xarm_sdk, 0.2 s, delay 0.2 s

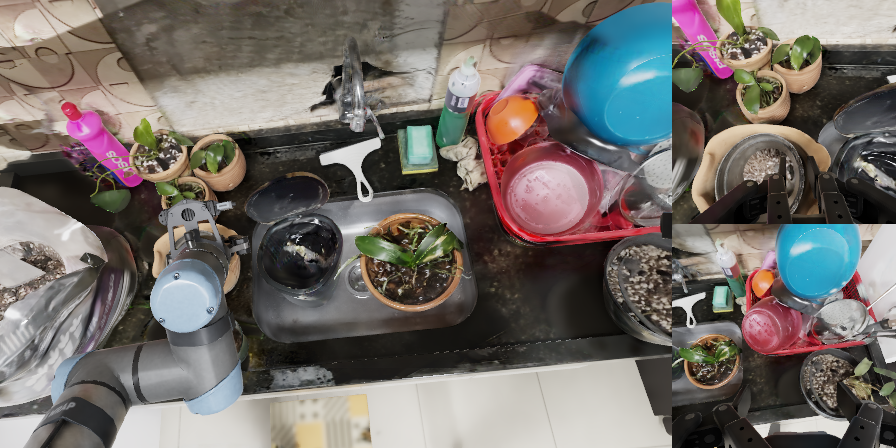R 373 -373 414, 45 -3 -89, 0 -100 3, 87. L 447 287 165, 54 23 -81, 27 -96 -9, 25. Camera 154 6 895, 41 7 -91, 3 -100 -7
right.set_servo_cartesian([372.7, -373.4, 414.3, 178.3, -26.5, 0.5])
right.set_gripper_position(847)
left.set_servo_cartesian([446.5, 287.5, 165.5, -173.5, -35.5, 12.1])
left.set_gripper_position(246)

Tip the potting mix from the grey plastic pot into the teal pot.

left.set_servo_cartesian([443.9, 289.0, 141.8, -173.6, -35.1, 12.2])
left.set_gripper_position(248)
